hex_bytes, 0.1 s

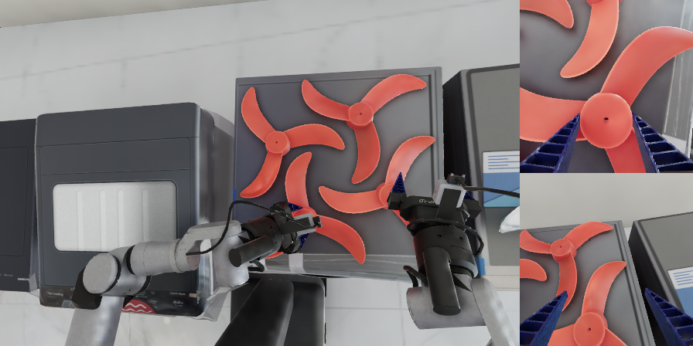R 228 732 30, 7 62 78, 99 1 -10, 103. L -48 835 -78, 53 83 16, 28 0 -96, 66. Camera 894, -20 98 6, 98 20 0

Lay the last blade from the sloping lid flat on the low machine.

8008008008008008000007F5805815800800800BFF
